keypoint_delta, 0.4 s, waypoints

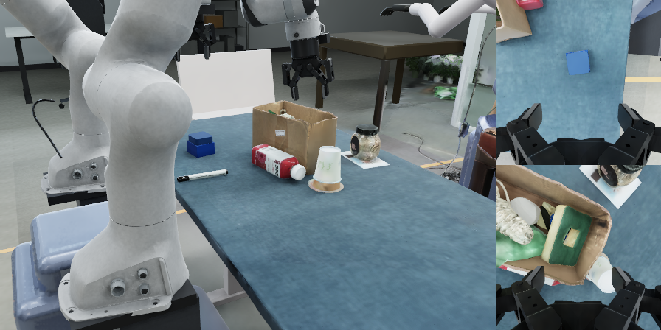R 173 297 1213, 16 98 -8, 87 -18 -46, 76. L -165 221 1371, 0 100 0, -89 0 -45, 85. Camera 518, 0 38 92, 100 -1 0

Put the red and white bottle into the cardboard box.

R454496416510500494521494560 L500500500
